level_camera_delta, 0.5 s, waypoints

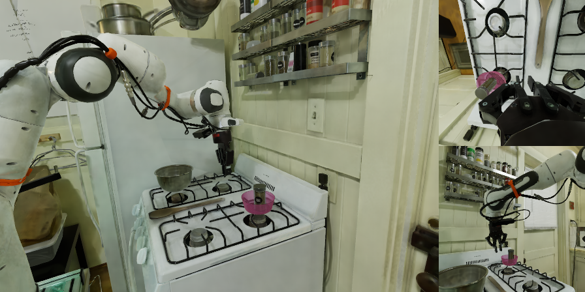R 11 295 843, 7 99 -15, -35 17 92, 24. Camera 468, -1 22 98, 100 6 0

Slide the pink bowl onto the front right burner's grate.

R579512483486498498499
